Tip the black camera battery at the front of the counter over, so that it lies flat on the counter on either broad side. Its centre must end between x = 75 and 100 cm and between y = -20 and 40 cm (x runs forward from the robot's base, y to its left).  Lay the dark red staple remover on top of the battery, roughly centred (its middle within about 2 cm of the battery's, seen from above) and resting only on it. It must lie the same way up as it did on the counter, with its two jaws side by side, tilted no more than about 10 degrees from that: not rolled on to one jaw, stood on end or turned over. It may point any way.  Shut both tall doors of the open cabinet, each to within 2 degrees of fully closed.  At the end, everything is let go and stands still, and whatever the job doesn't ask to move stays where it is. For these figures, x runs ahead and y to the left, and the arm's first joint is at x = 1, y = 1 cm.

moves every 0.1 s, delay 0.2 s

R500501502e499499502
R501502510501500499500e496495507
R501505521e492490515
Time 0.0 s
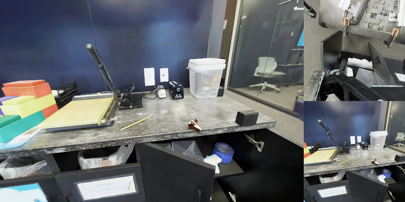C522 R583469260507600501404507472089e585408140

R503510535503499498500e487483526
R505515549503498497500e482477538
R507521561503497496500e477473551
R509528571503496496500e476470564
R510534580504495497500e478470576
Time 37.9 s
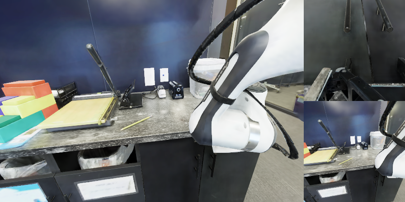C522 R554599364496589545400499492076e564462265

R503500491
R505499479
R506491462
R508484445
R507458442
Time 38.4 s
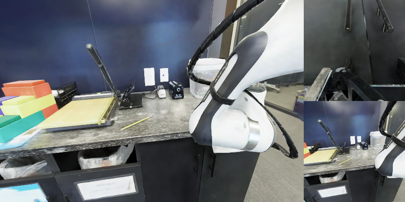C522 R555600364497589546400500492076e564459264

R506431446499497500500
R505408453499497500500
R505396455499496500500
R505395453498497500500
R506400449497496500500
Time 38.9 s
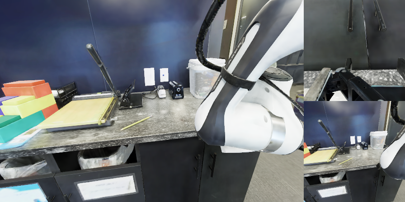C522 R556581356497587550400500494076e566444258

R506412448496496499500
R508422449496496498500
R509438452496497498500
R508451455496497498500
R508469460496497498500
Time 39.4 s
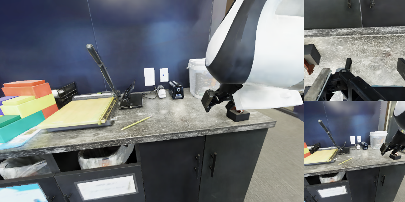C522 R555547351495586551400499493076e567419242

R508482464496498498500
R508493469496498498500
R508500472496498499500
R507503474497499499500
R507504475497499499500
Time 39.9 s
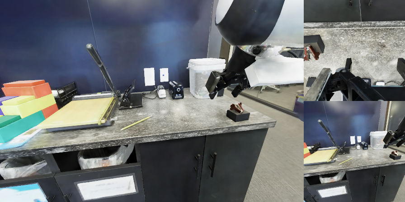C522 R556537347495586551400500492076e565411232

R507503476497499499500
R507503477497499500500
R506502479
R505502483
R503502488
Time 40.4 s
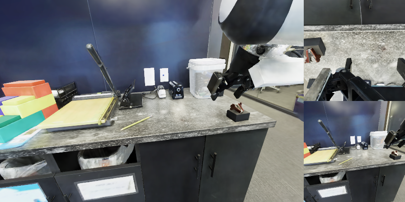C522 R557538343496587549400500492076e566410231

R501502494
R500502499
R499502502
R499502503
R499501503
